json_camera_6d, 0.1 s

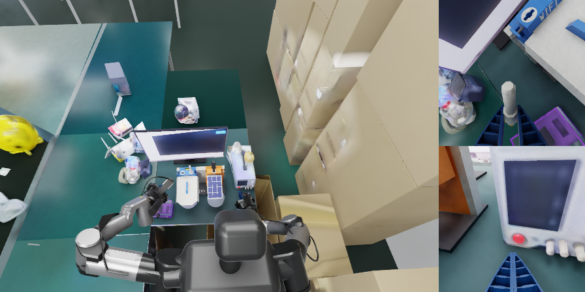R 134 304 1511, -30 -55 78, 95 -26 18, 0. L -315 232 1294, 7 -21 98, 73 68 9, 14. Camera 1450, 0 -55 -83
{"right": {"position": [0.134, 0.304, 1.511], "rotation": [-0.106, -0.790, -0.603, 0.948, -0.263, 0.179], "gripper": 0.000}, "left": {"position": [-0.315, 0.232, 1.294], "rotation": [0.679, -0.706, -0.200, 0.730, 0.677, 0.089], "gripper": 0.014}}

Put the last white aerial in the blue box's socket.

{"right": {"position": [0.134, 0.303, 1.511], "rotation": [-0.107, -0.791, -0.603, 0.948, -0.264, 0.178], "gripper": 0.000}, "left": {"position": [-0.275, 0.188, 1.292], "rotation": [0.463, -0.831, -0.310, 0.884, 0.458, 0.091], "gripper": 0.000}}
